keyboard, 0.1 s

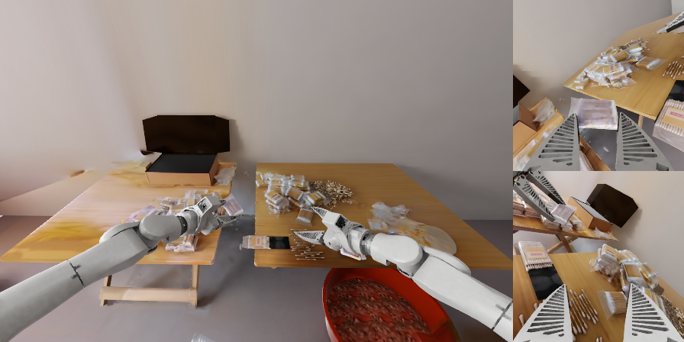R 184 547 577, -49 41 77, 59 -49 64, 103. L -109 533 627, 47 43 77, 63 45 -63, 69. Base. Camera 634, 0 50 87, 100 0 0

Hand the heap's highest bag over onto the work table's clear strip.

R> a3 r1 w3 i1 q2 l1 L> d6 f1 s2 i1 e2 x21
